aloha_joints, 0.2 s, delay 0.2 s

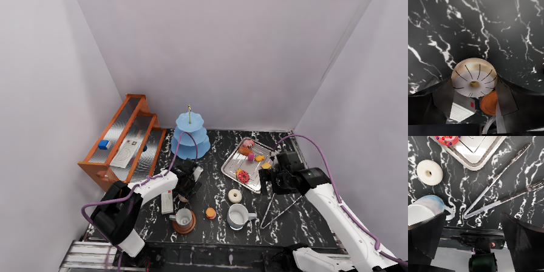R joints 15 69 65 -61 3 8, 238 -247 175, 42 4 -91, 10 -100 0, 91. L joints -31 95 56 -35 0 0, 262 143 33, 24 -15 -96, -52 -85 0, 66. Camera -77 50 847, 68 1 -74, 4 -100 2
[-0.548, 1.652, 0.980, -0.608, 0.003, 0.002, 0.72, 0.261, 1.205, 1.139, -1.073, 0.059, 0.148, 1.00]

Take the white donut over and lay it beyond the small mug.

[-0.548, 1.652, 0.980, -0.609, 0.003, 0.002, 0.28, 0.260, 1.205, 1.131, -1.070, 0.054, 0.151, 0.99]
